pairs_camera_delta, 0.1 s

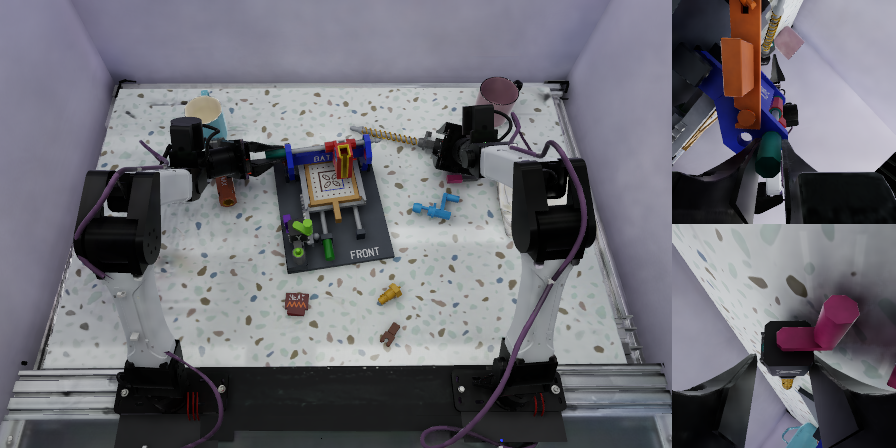R 239 -183 1145, -1 -22 97, -21 95 22, 50. L -121 -146 1029, 81 -26 53, -10 -95 -30, 18. Camera 949, 0 -48 -88

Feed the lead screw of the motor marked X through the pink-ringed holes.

R: position x=-3 y=+3 z=+1 rotation rx=-0.6 ry=+0.6 rz=-0.6 grip=+1 | L: position x=+0 y=+0 z=+0 grip=-18
